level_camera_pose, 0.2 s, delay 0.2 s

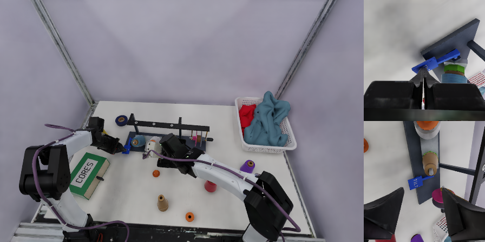R -30 714 411, -35 70 62, 19 -60 78, 73. L -298 809 475, 25 90 35, 39 -42 82, 0. Camera 849, 0 77 63, 100 0 0
R492679353465570562519440578073 L426702369525590535539458582000

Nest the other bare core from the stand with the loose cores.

R493676354464567566522438575074
